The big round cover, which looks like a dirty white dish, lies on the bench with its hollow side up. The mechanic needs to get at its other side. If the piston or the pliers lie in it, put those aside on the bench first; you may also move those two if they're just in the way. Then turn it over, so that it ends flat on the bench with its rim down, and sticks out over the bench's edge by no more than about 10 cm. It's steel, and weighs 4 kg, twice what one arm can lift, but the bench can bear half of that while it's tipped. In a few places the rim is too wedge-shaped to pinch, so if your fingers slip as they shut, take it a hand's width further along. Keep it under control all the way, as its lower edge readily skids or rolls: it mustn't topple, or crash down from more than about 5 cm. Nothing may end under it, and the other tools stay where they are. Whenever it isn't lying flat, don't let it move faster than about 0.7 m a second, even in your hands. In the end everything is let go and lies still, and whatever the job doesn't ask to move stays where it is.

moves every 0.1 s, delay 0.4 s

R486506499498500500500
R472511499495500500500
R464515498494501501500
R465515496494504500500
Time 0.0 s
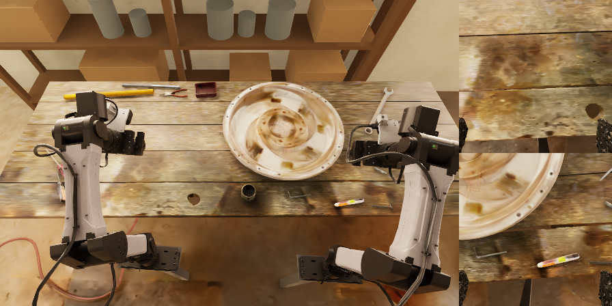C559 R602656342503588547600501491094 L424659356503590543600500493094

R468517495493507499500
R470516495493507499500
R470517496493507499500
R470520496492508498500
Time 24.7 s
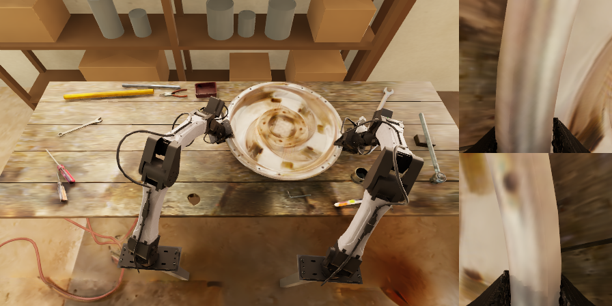C559 R616720392462586535579549464031 L503722404547585523584449518033

R500467508494500500490 L500469508494500500490
R495454510492500500490 L499458511492500500490
R489443511494500499490 L498447514496501500490
R484444509501500497490 L497452507
R478449502505499496490 L495457499
R471455497507499496490 L492462494503498498490
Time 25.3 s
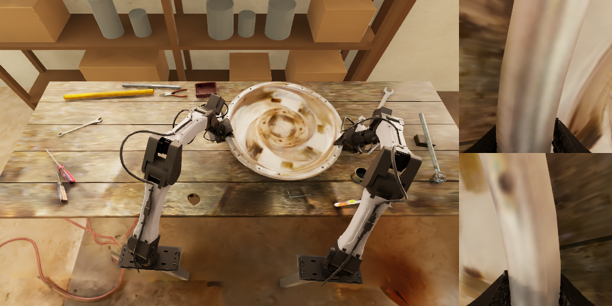C559 R616720392460588528578548459031 L503721405546587517584451522034

R463454495508499496490 L489462492502498498490
R460454493508498496490 L485464488502498497490
R459455490507497496490 L483462483502497497490
R457456488507496497490 L480461477501496497490
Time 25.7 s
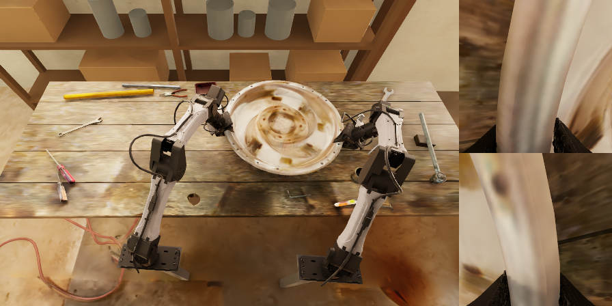C559 R615718393459589522576546455031 L502719409545589512586454522034

R454455487507496498490 L477459472500495498490
R449458485507495499490 L473462469498495498490
R446461484507494500490 L471465467498496498490
R443461483507494501490 L468465466497496499490
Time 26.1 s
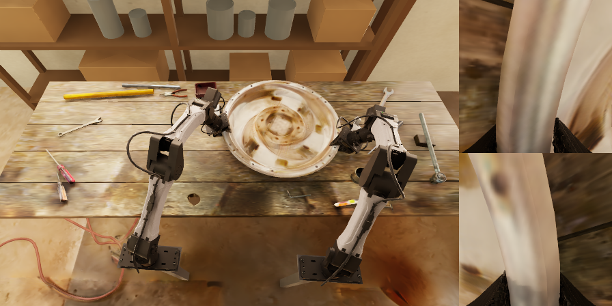C559 R612720391463589525576545453031 L500722411546587516586452517034

R441461483506493502490 L466466465496497500490
R438462482505493503490 L463466465496497500490
R437462482505492504490 L461467464496497500490
R436462480506492504490 L460467461496497501490
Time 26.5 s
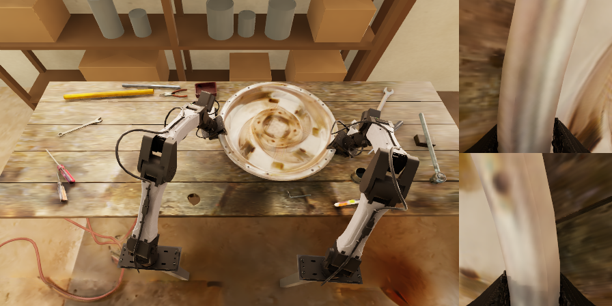C559 R607720386467590528577543452031 L495722408548586519585449515033

R436463479506492505490 L459468461495498501490
R438463478506492505490 L460468460495498501490
R439464479507491506490 L461469459495498501490
R442464479508491506490 L462470457495497501490
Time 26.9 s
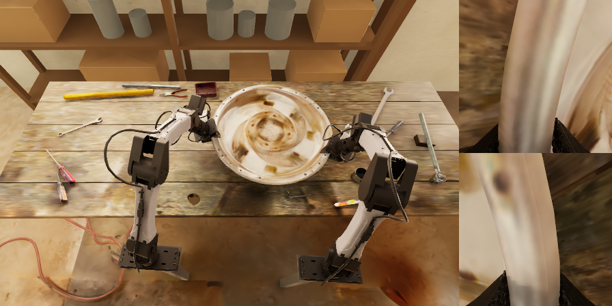C559 R599720381470591528577541451031 L487721404549585520584448515032

R443464478508491507490 L463470456495497501490
R444465478508491507490 L464471455495497502490
R446465477508490507490 L465471455495497501490
R448465476509490507490 L466472454496497501490
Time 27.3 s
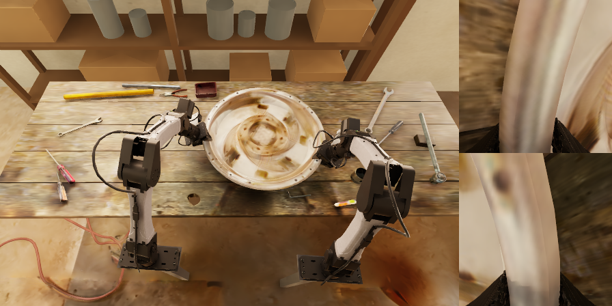C559 R589720375471592527577539449032 L478721400549585520584448514032

R449466475509490507490 L467472453496497501490
R451466475509490507490 L468472453496497501490
R452467475509490507490 L469473454496498501490
R454467475509490507490 L471473455496498501490
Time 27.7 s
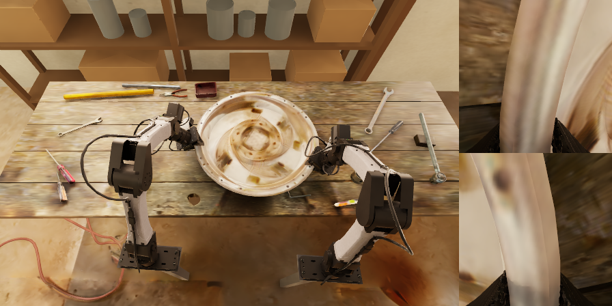C559 R581720368472592528576539448032 L470721394549585520584448513032

R456468474509490507490 L471474454497498501490
R457468474510490507490 L472475453497498500490
R458469473510489507490 L473475452497497500490
R460469474510489507490 L474475453497498500490
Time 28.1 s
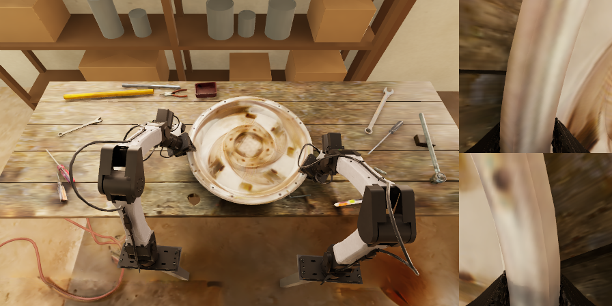C559 R573720359473592528576538447032 L462721387549585519585448513032

R462469474510489507490 L476476453498498500490
R463470473510490507490 L476476454498497500490
R464471473510489507490 L477477453498497499490
R466471476510489507490 L478477454499497499490
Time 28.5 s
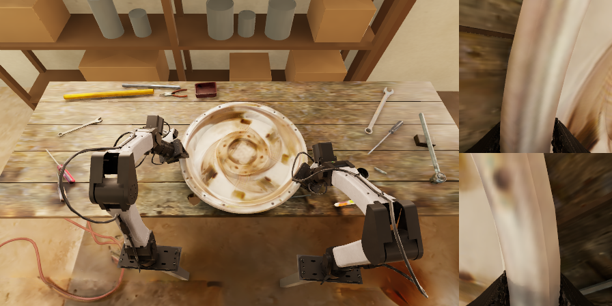C559 R566720350473592528575538447032 L455721379549585518585449513033

R468472480510490507490 L478478455499497499490
R469473483510490507490 L479479456
R469473487510490507490 L479479456
R471478490511490506490 L480484458501498499490
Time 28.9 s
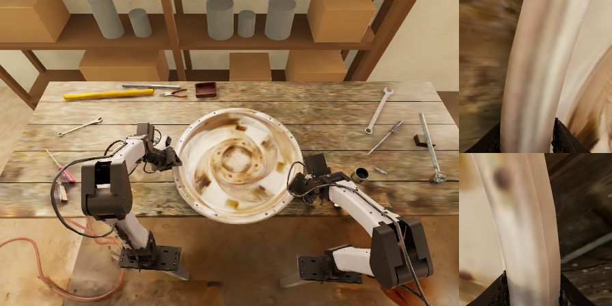C559 R559720340473592528575539446032 L449721370548586517585449512033

R473483493512491506490 L482489462502498499490
R477484497512492506490 L486490468
R483489501511492506490 L491494475503499500490
R486493504509492506490 L493498479
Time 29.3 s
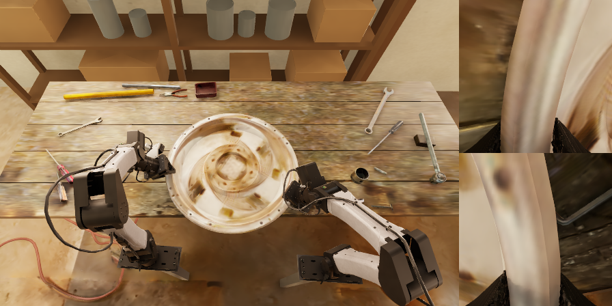C559 R554720333472592528575539447032 L443721361548586517585449513033

R488496505509491506490 L494500480502500500490
R490498506508491505490 L495501480
R491500507508491505490 L496503481500499501490
R493502508507491504490 L497505481
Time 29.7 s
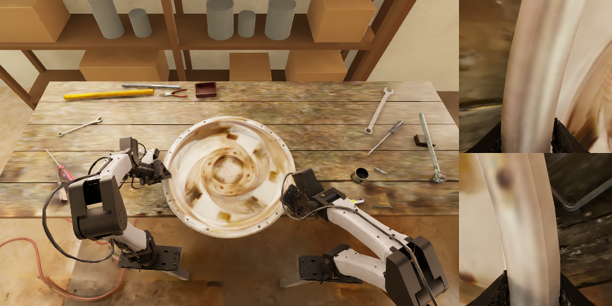C559 R552720331472590533576542450032 L441721357550584520584447513032

R495503509507491503490 L497507481500499501490
R497505510508491502490 L498509481
R497505510508491501490 L499509480
R497504510509491500490 L498509480497499501490
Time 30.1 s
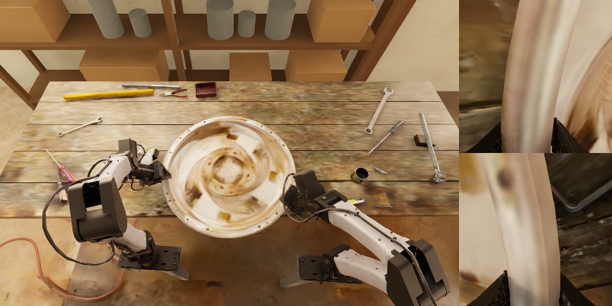C559 R552720332470589535574545450031 L441720357551583523584446511031

R497503510509491499490 L498509480496499501490
R497503511509491499490 L498509480496499501490
R497503511509491498490 L498509480496499502490
R497503511509491498490 L498509480496499502490
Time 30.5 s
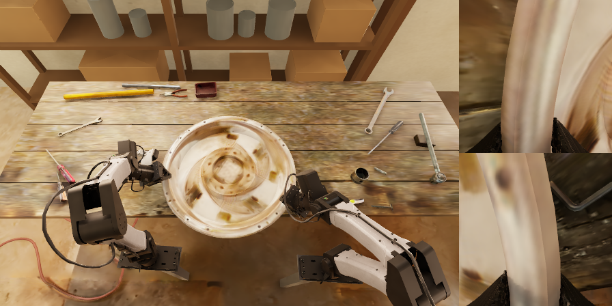C559 R552720332467587535573548451031 L441720357551582525583446510031

R497503511509492498490 L498509481495500502490
R497502511509492498490 L498509482494500502490
R497503511509492498490 L498509482493500502490
R497503511509491498490 L498508482493500502490
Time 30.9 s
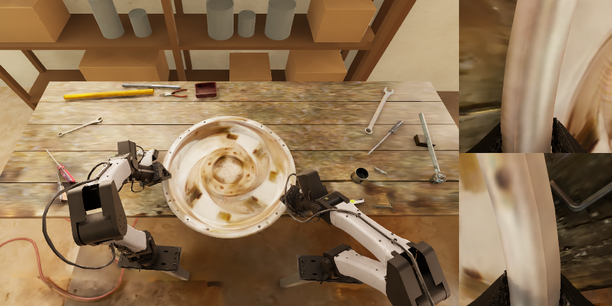C559 R552720332466587535573548451031 L441720357551582527583445509031

R497503511509492498490 L498508482492500502490
R497503511509491498490 L498508482492500502490
R497503511509491498490 L498508482492500502490
R497503511509492498490 L498509482492500502490
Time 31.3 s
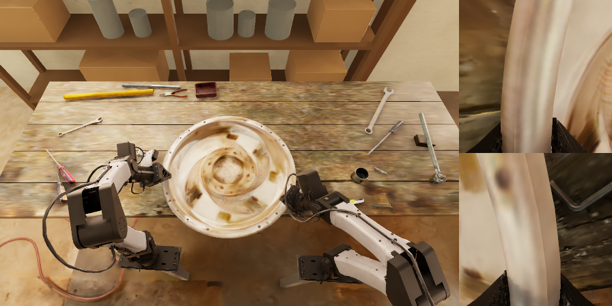C559 R552720332466587535573548451031 L441720357551581529583445507031

R497503511509492498490 L498508482492500502490
R497503511509492498490 L499508482492500502490
R497503511509492498490 L498509482491500502490
R497503511509492498521 L498509482491500502522
R497503511509492498521 L498508482491500502522
R497502511509492498519 L499508482491500502519
R498494511508495499500 L504502488495501498500
R500494508506497499500 L505502489495501498500
R501495505504499499500 L505502489495501498500
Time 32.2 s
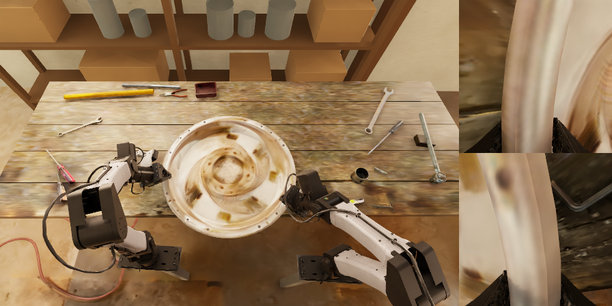C559 R552722332466587535574548452041 L440721357549582529584447509042

R511478497503499495500 L501490486501505501500
R520461490503497491500 L497477482507510505500
R531445488504496488500 L497466479512513508500
R537438490504495485500 L498459482517515509500
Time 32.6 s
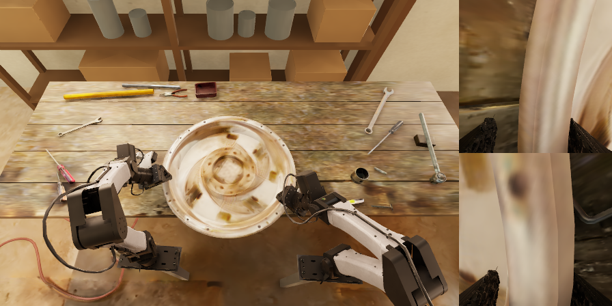C559 R551722333464586537577549460051 L439722356548583528585448510052

R543441492502495483500 L510457490520517508500
R546446490500494482500 L523454499523519505500
R546457488497495482500 L533457506523519502500
R542463487497494483500 L538460509522519501500
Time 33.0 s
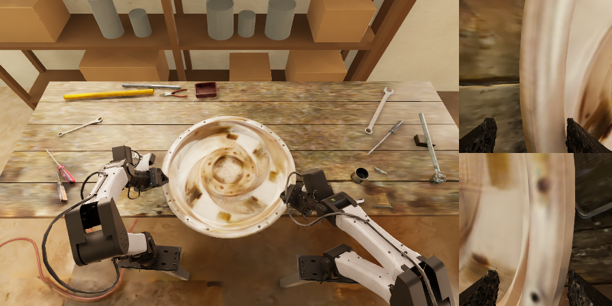C559 R554711332466585540581548467051 L436717350541586529590456503052

R536467488497494485500 L538464510521517499500
R535468491497494486500 L539465511521515499495
R534468494497495486500 L541465511522515499495
R533469496497495487500 L542464513522514498500
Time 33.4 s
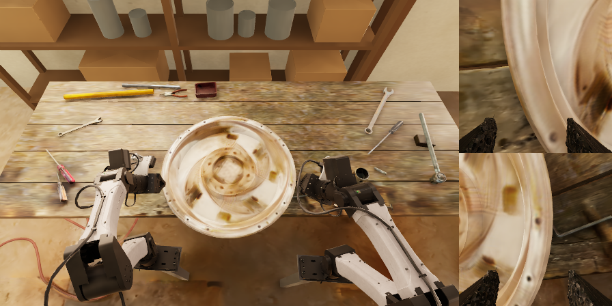C559 R566693334476586545588539473051 L437708345533587536595471486052

R533469497497495487500 L543463515523513497500
R534468499497495488500 L543462516524512496500
R532469499498495488500 L544462516524511496500
R532469500498495488500 L545462515524511495500
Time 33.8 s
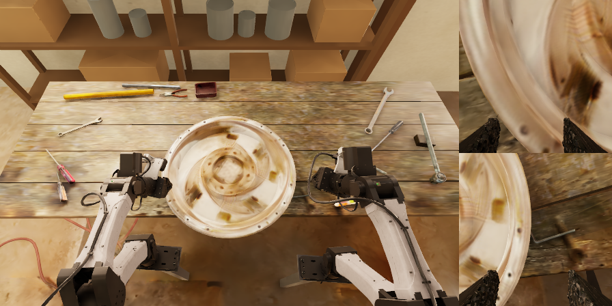C559 R575682335483587546593529479051 L445704342531586541593482469048

R531470500498495488500 L546461515524511495500
R531471501498495489500 L546462514523511494500
R531471503498495489500 L547461512523511493500
R531471504498495489500 L548461509524511493500
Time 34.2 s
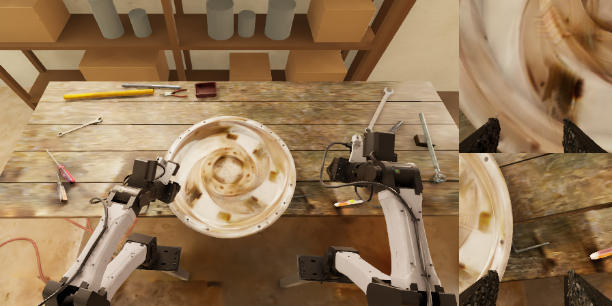C559 R585672338491588547597519483051 L453701340529583547589494455048

R529472504498495490500 L548462507523511492500
R520482499497497493500 L551461503524513492500
R510492493496499496500 L555460500525514492500
R503499489495500498500 L558461495526515493500
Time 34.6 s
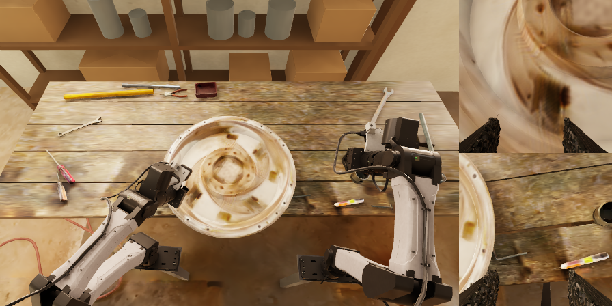C559 R595662342498587550599509488051 L461699339527579555583509445048

R503499490496501499500 L558461491526515492500
R503498491496502499500 L556463488525515492495
R503497492497503500500 L555465485524515493495
R503498494498503500500 L554467481522515493500
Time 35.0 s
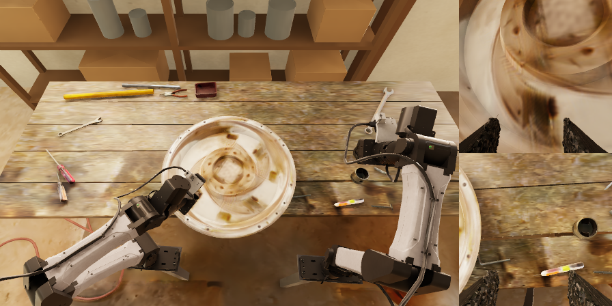C559 R600657345501586550600503493051 L470698335529572564572528436048

R503500496498502500500 L553469478521516494500
R502500497 L552472474520516494500
R501500499 L551474471519517494500
L550476467518517494500
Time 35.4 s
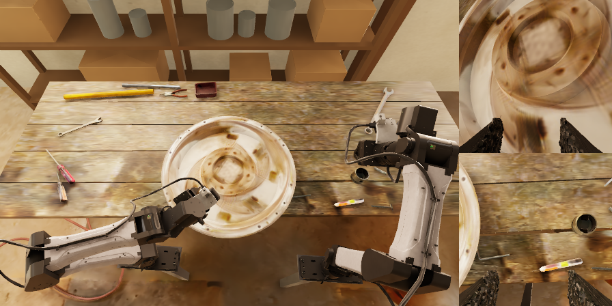C559 R601656343502587549600502494051 L481694329535558573557549434043

L549476465517517494500
L549479462516517494500
L548481461515518495500
L547485460513518496495
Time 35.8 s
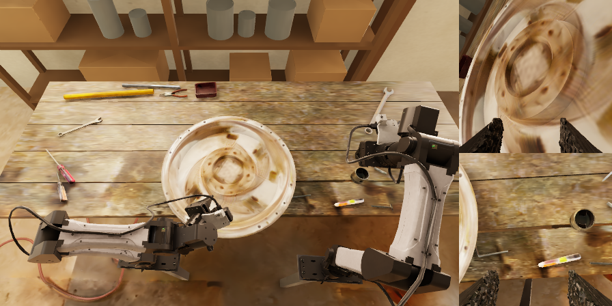C559 R601656342502588547600501492051 L490694322541546579539569439043

L547486459512518496495
L540484467506514492500
L538486468505514492500
L537487469503514491500
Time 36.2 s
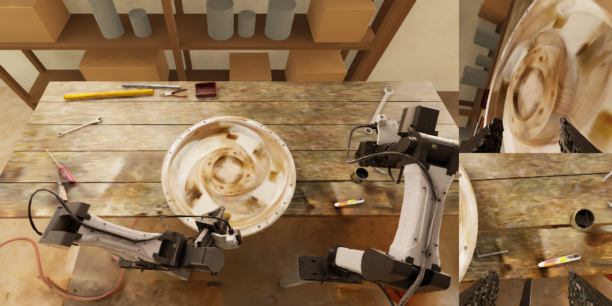C559 R601656342502588547600501492051 L498694312549533580521585452042

L537491467503515493500
L533490471500514491500
L530488473498513490500
L528489474497512490500
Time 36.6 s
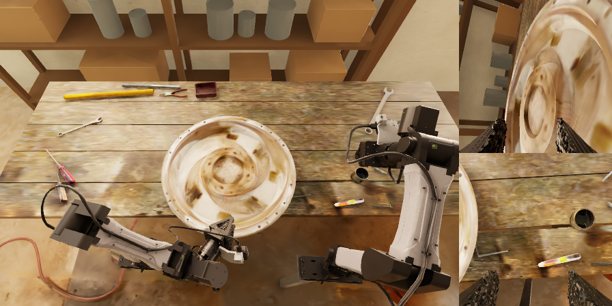C559 R601656342502588547600501492051 L504695306555525580510593464038

L528492474497513490500
L527493475497512491500
L526492475496512490500
L527490474495512489500
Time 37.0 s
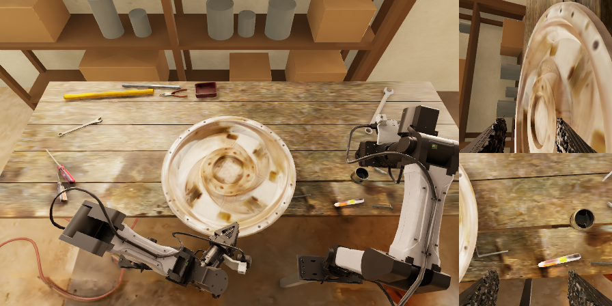C559 R601656342502588547600501492051 L508697302558521578502596473038

L526491475495513489500
L524491476495512490500
L523489478493511489500
L523486478492511488500
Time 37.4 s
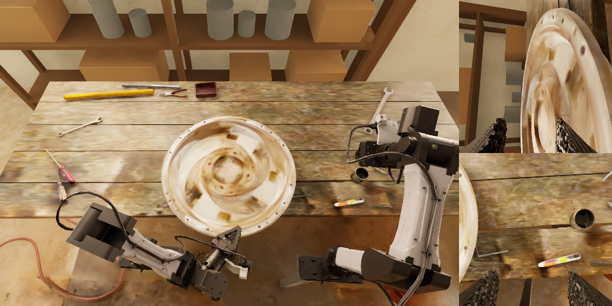C559 R601656342502588547600501492051 L509700300560519577497598478038

L522486479491510488500
L522487480491510488500
L522488480491510488500
L521488482491509489500
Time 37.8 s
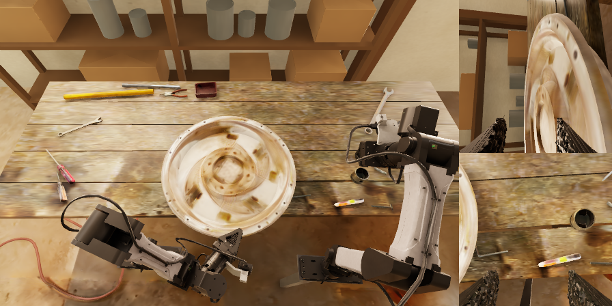C559 R601656342502588547600501492051 L510701299562517577495598482038

L519490484492508490500
L517490487493507492500
L513492490495505493500
L508495494496504495500
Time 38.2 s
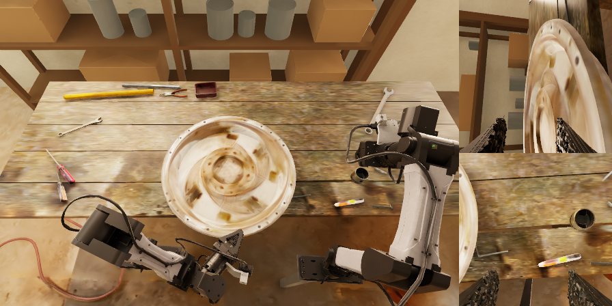C559 R601656342502588547600501492051 L511700297564517575497598480038

L504498497498502498500
hold
hold
hold
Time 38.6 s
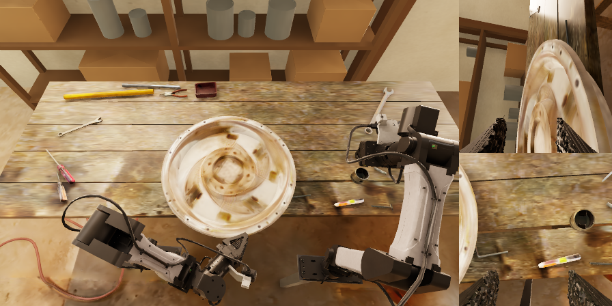C559 R601656342503588547600501492051 L515698294569516571503597475038

L499500501
L499500501
L499500501
L498501502
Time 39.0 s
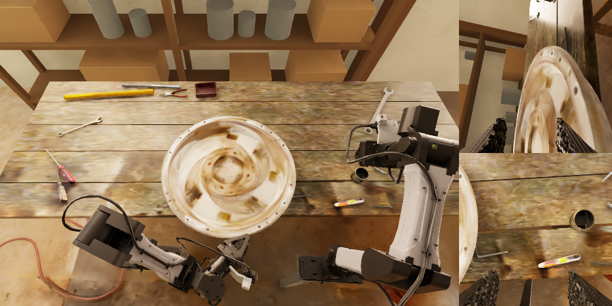C559 R601656342503588547600501492051 L516697293571516569503596474038

L498501502
L498501501
L498501501
L499500501
L499500501
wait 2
L510508505502498499505
L522517508504496499505
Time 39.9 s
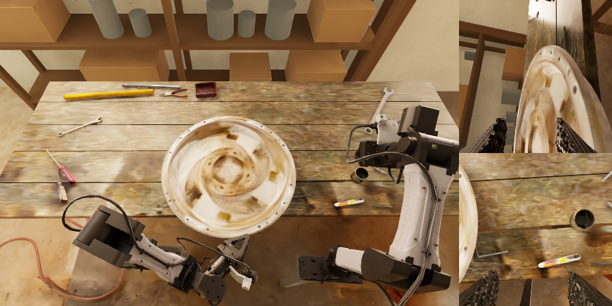C559 R601656342503588547600501492051 L516698293570517569502597474038

L531523510505496499500
L534523511506494498500
L534518510506493495500
L530515507506494495500
L525512512506491496500
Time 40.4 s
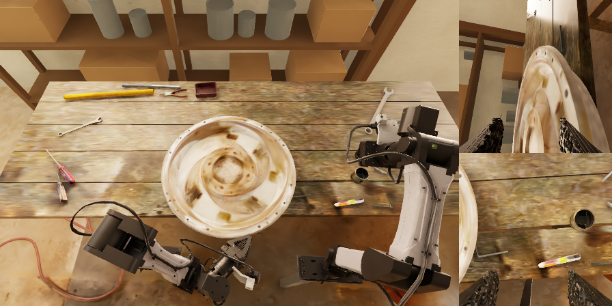C559 R601656342503588547600501492051 L519703294568517571500597477043

L521509518506488497500
L519506522504486497500
L514506524503487499500
L506505525502488501500
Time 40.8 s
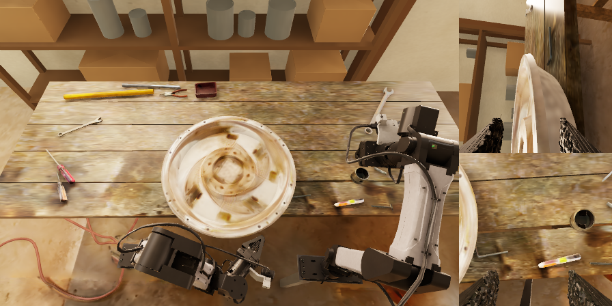C559 R601656342503588547600501492051 L530713296565514575500598482043

L501506524502490503500
L497510520503493505500
L494513517503495506500
L493513514502496506500
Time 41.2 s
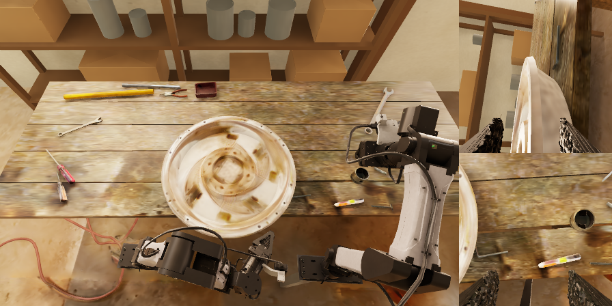C559 R601656342503588547600501492051 L538713300557509582508598484043

L493510514502496505500
L493509513502497504500
L493509513502498504500
L492509512502498504500
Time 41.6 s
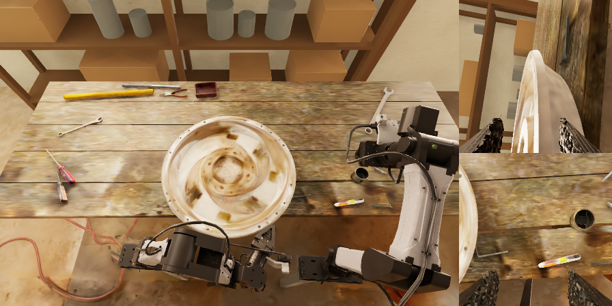C559 R601656342503588547600501492051 L539713306551508585509599485043

L492509511501499504500
L493510509501500504500
L493510506501500504500
L494510504501501504500
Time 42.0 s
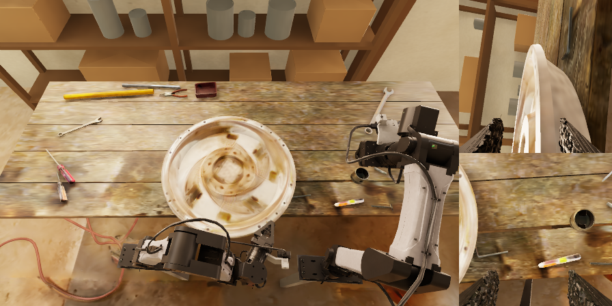C559 R601656342503588547600501492051 L538713309549508587509599486043

L494510503501501504500
L494510503501501504500
L494510503501501504500
L495509503501501504500
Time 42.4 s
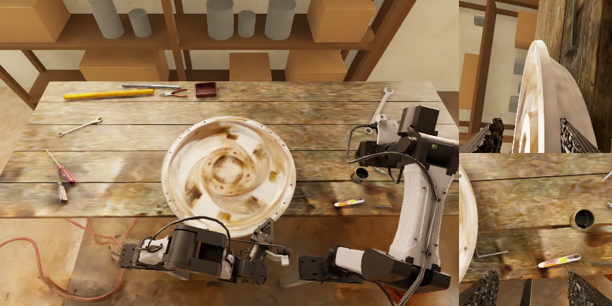C559 R601656342503588547600501492051 L538713310548508588509599486043

L498507502501501503500
L499505501
L500502500
hold
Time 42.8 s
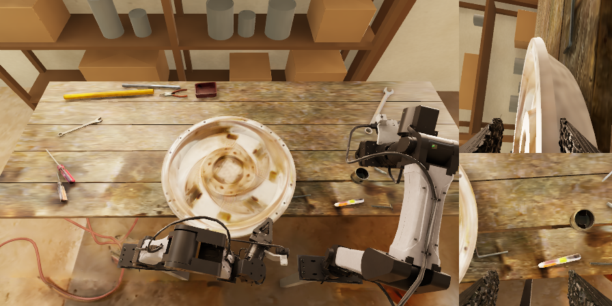C559 R601656342503588547600501492051 L536714311547508588508599487043

L500500500500500500460
L500500500500500500460
L500499500500499499478
L500493501500498497487
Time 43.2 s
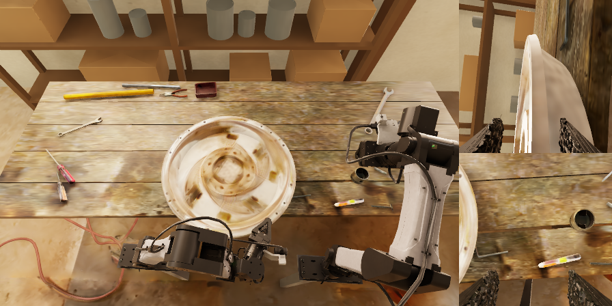C559 R601656342503588547600501492051 L536715311548509587506599487043

L500494501500498497487
L500494501500498497487
L500494501500498497490
L500494501
